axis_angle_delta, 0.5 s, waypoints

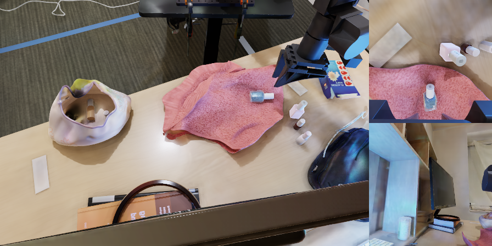R 486 124 97, 18 -7 -98, 98 -10 18, 36. Camera 892 -129 622, -46 0 -89, 0 100 0

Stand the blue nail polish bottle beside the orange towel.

position: 1.3 0.5 -2.6; rotation: 0.62 -0.78 0.00 2.2; gripper: 3.7
